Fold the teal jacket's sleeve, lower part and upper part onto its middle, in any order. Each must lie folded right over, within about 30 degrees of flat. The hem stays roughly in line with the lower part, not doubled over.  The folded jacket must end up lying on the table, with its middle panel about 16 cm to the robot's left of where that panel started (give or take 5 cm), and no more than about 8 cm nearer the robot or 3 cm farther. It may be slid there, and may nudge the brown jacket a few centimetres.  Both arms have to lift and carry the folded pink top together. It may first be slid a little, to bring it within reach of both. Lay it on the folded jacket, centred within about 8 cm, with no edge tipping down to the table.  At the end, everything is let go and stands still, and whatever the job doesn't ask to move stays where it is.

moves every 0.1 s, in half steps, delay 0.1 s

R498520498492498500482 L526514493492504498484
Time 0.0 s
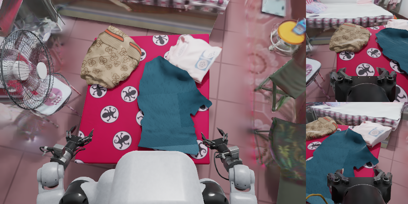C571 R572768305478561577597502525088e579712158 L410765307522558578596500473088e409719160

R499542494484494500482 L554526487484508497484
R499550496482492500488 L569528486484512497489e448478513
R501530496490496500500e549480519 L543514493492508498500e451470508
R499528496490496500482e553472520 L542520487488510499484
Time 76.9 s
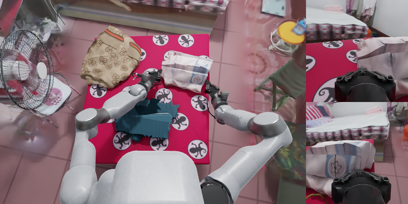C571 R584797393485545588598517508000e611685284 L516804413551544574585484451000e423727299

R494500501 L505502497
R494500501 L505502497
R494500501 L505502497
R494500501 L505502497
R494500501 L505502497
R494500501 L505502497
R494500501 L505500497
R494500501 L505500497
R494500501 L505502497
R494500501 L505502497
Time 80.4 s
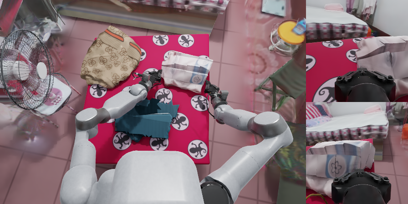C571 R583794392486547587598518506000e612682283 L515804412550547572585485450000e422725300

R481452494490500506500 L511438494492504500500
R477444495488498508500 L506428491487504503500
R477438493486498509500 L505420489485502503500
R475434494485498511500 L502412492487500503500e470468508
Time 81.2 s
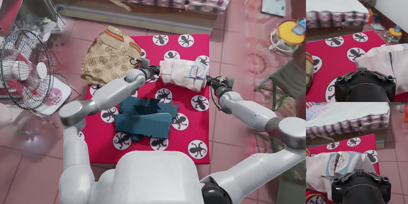C571 R578774389481565573596528500000e619665271 L511781407544568558587483454000e412713304

R489478506 L514464503
R486496499 L511488496
R488496499 L513488497
R488496499 L513488497
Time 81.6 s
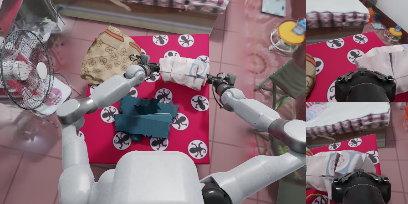C571 R578771389481564574596528500000e620664269 L511778408545568558587483454000e411711305

R488496499 L513488499
R488496499 L513488499
R488496499 L513488499
R488494499 L513488499
R488494499 L513488499
R488494499 L513488499
R490494500 L513488499
R490494500 L513488499
R461492489497500503500 L485486486497502497500
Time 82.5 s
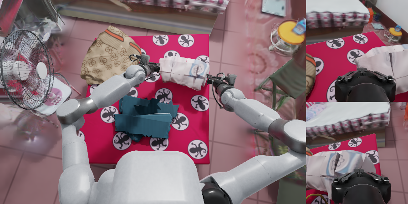C571 R578771389481564574596528500000e620664269 L511778408545568558587483454000e410710304

R433488479495500505500 L459482474494502499500
R434486483497496505500 L463480484
R436484484497496505500 L465476484497500497500
R431486479495498503500 L457478472495500497500e449464489
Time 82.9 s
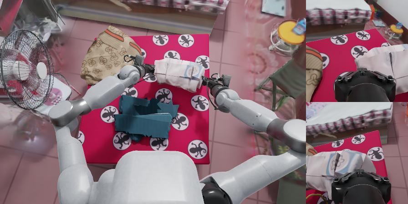C571 R570771385481567572595530498000e619663270 L502778403544571555587482454000e403708302

R434486483497496503500 L463478484e459460493
R434484483497496505500 L463478484498500500500
R431486481495498505500 L457480472494502499500
R436484486497496503500 L463480482
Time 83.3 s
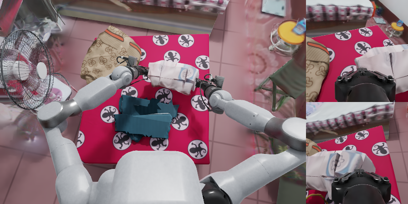C571 R558770381479570568595531497000e618662272 L490777398543573553588481455000e394703299

R438484484497498503500 L465480482497500497500
R433484479495500505500 L459480472493502496500e459456483
R436484484497496505500 L465480482e467452491
R436482484499496504500 L465476484498500498500
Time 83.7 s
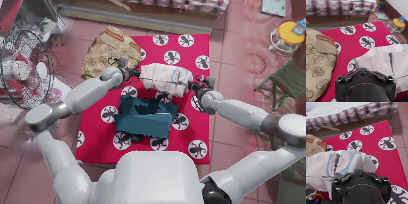C571 R547769377478572566595532497000e615660276 L480775395542576551588481457000e386698295

R433486479495498503500 L459480471494502499500
R438486482497496505500e493504513 L466484478
R445490480499496504500e496510509 L475486476497500495500
R444500467497500503500 L474490461497502495500e466464476
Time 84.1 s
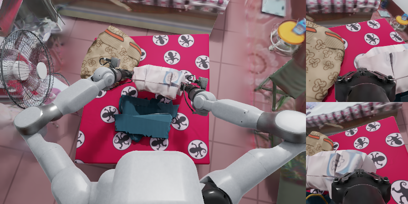C571 R538768373478574564595532496000e613660279 L471774390541578548588480457000e380692290

R438504458497498505500 L467498456497500497500e465460472
R442508455497496505500 L471500455
R449510454 L478502450497502497500
R449510454497498503500 L478504450
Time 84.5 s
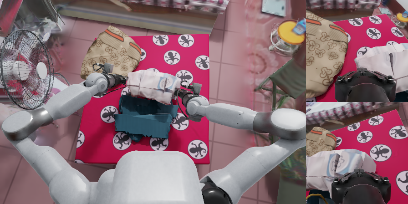C571 R529771364477575562594534495000e611662281 L461777381540579546589480458000e373688284

R454506451495496505500 L483502449495502497500
R457502452493496505500 L487500446492500498500e479476475
R466498451491498504500 L496494446490500498500e483470482
R468496452489496506500 L500490447490502498500
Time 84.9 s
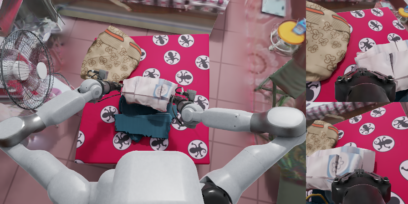C571 R523774354476578558594534493000e611662283 L455780370538582542589479460000e368685278

R470494452490496508500 L502488445488502497500
R475490456490498506500 L504488444488500497500
R476492452489498506500 L506488446488500499500
R473490455490496506500 L504490446488500499500e491474486
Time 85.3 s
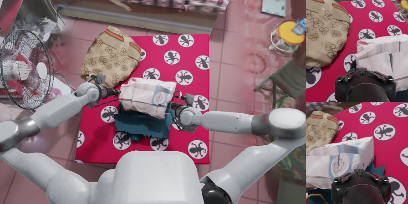C571 R520774344473583550593536490000e611662282 L452780359536587534590478462000e366682275

R475492456490496506500 L504488446488500497500e491470486
R475492456490498508500e513510487 L500490445488500497500
R479492456492500507500e513514487 L501492447490500498500
R494506452492502500500 L483498457
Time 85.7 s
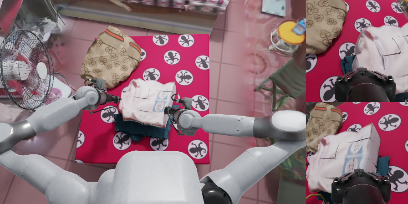C571 R514772335468584544591540491000e613663280 L455779347538589526589473463000e364678272

R505512468494502499500 L472500486
R504510474 L474502488499496504500e494476489
R506512473496504499500 L474502486e494474489
R505514466494502499500 L475500484
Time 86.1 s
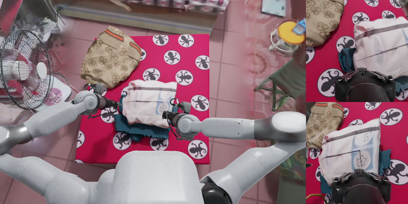C571 R512773329467584543591540491000e613664280 L453779340537590524589473463000e362676269

R508510481 L479500495
R509510486 L477500501500494502500
R511510486 L477500501e497482493
R510512482494504499500e508512492 L478500499e497478493
